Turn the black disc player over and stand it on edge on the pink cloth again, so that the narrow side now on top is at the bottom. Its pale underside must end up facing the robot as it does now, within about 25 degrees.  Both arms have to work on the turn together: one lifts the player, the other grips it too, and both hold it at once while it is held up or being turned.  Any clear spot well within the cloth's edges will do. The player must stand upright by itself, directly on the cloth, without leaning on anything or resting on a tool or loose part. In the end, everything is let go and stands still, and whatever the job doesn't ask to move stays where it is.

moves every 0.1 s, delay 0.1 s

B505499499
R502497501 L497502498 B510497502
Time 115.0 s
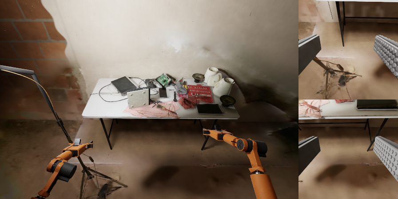C541 R600690393499567574600502499073e604647255 L399701377498567574600501502073e398649237 E500541

R502497501 L497502498 B514496502
L498501499 B518495503
L498501499 B519494503
L498501499 B519494504
B519494504
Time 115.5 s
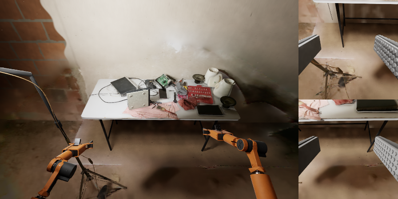C541 R600690393499567574600502499073e604647255 L399701377498567574600501502073e398649237 E500541

B519494504
B519494504
B519494504
B519494504
B519494504
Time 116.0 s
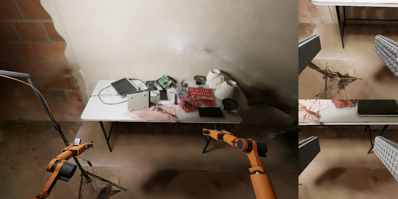C541 R600690393499567574600502499073e604647255 L399701377498567574600501502073e398649237 E500541

B519494505
B519494505
B519494504
B519494504
B519494504
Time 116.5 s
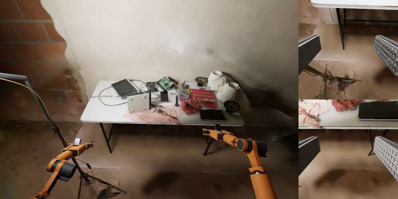C541 R600690393499567574600502499073e604647255 L399701377498567574600501502073e398649237 E500541

B519494504
B519494504
B519493504
B519493504
B519493505
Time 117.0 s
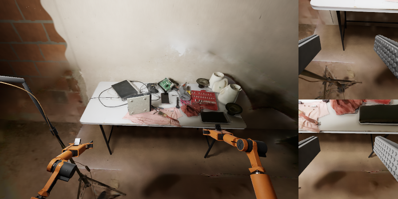C541 R600690393499567574600502499073e604647255 L399701377498567574600501502073e398649237 E500541

B519494505
B519494504
B519494504
B519494504
B519494504
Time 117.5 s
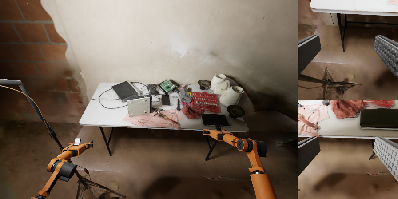C541 R600690393499567574600502499073e604647255 L399701377498567574600501502073e398649237 E500541

B519494504
B519494504
B519494505
B519494505
B519494504
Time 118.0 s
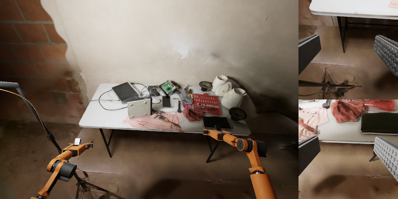C541 R600690393499567574600502499073e604647255 L399701377498567574600501502073e398649237 E500541

B519494504
B519494504
B519493504
B519493504
B519493504
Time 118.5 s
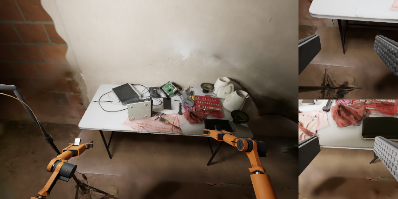C541 R600690393499567574600502499073e604647255 L399701377498567574600501502073e398649237 E500541

B519494505
B519494505
B519494504
B519494504
B519494504
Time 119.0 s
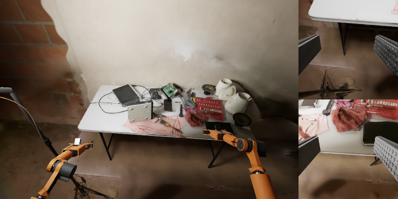C541 R600690393499567574600502499073e604647255 L399701377498567574600501502073e398649237 E500541

B519494504
B519494504
B519494504
B519494505
B519494505
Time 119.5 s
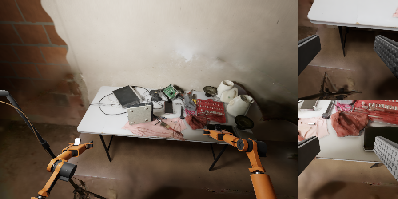C541 R600690393499567574600502499073e604647255 L399701377498567574600501502073e398649237 E500541

B519493504
B519493504
B519493504
B519494504
B519494504
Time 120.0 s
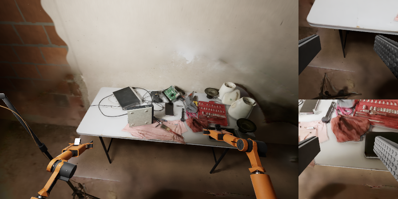C541 R600690393499567574600502499073e604647255 L399701377498567574600501502073e398649237 E500541

B519494504
B519494505
B519494505
B519494504
B519494504
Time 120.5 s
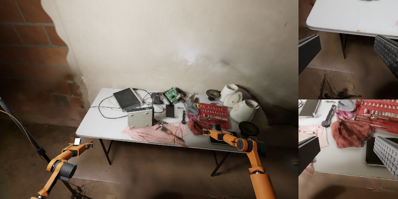C541 R600690393499567574600502499073e604647255 L399701377498567574600501502073e398649237 E500541

B519494504
B519493504
B519493504
B519493504
B519494505
